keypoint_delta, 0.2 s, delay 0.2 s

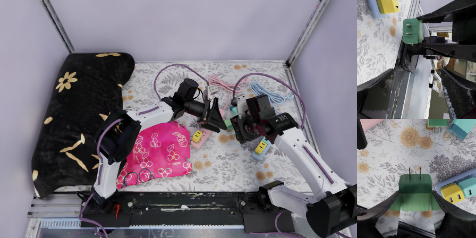R 236 804 406, -21 86 46, 89 -3 45, 41. L 152 787 430, 93 28 -24, 19 -93 -32, 69. Camera 964, -1 86 51, 100 1 0

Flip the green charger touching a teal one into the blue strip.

R467489490481479512439470521 L500500500500494497500502499
